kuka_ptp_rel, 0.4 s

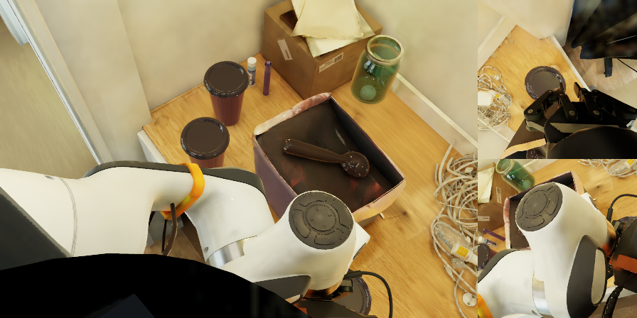R joints -18 16 13 -123 -9 143 -72, 589 -60 168, 9 -4 -100, -95 28 -10, 32. Camera 428 -200 958, 13 48 -87, 96 -27 0

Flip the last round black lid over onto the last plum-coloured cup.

PTP_REL {A1 0.15, A2 0.03, A3 -0.12, A4 0.04, A5 0.06, A6 -0.01, A7 -0.04}
GRIP(31.7)
